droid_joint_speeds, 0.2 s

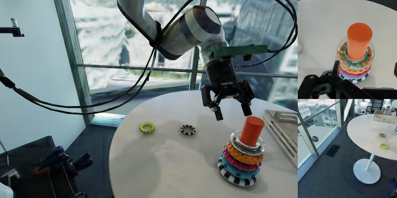R joints -9 37 -3 -86 -43 106 -57, 615 -296 168, -29 -64 -71, -91 42 0, 88. Camera 200 -431 426, 55 69 -47, 78 -62 0

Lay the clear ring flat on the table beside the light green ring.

[0.00, 0.00, -0.01, -0.04, -0.07, 0.05, -0.02, 0.00]
